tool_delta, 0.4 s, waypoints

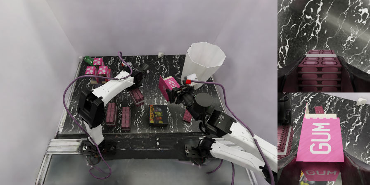R 157 543 347, -40 13 91, 92 2 40, 54. L -64 699 465, -30 79 53, 89 3 45, 48. Camera 850, -2 86 51, 100 2 0

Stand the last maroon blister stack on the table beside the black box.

R603590514501500499459 L424511478471506535456
